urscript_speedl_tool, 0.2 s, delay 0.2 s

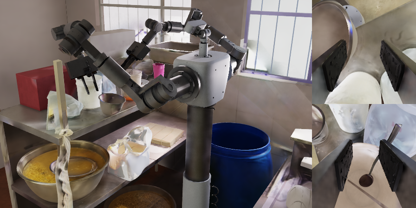R -191 454 1876, -64 70 -32, -45 0 89, 30. L -324 503 1582, 28 95 -11, -84 19 -51, 40. Camera 1102, 0 34 94, 100 0 0

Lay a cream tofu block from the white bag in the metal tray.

speedl(in_tool([0.030, 0.002, -0.196, 0.01, -0.01, 0.00]), a=5) # right
rq_move(173) # right
speedl(in_tool([0.000, 0.000, 0.000, 0.00, 0.00, 0.00]), a=5) # left
rq_move(147) # left
